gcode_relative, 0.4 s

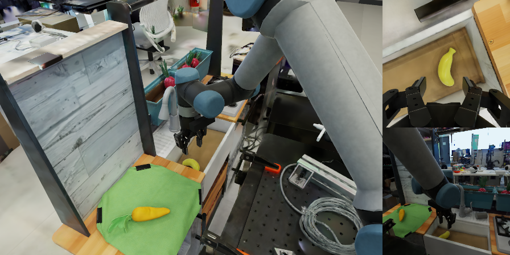R 589 -215 11, -9 3 -100, 36 93 0, 58. Camera 259 379 663, 38 -67 -63, -87 -49 0

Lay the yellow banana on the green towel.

G91 G1 X-4.8 Y1.2 Z-49.8 A-0.1 B0.2 C-1.2 S57.8
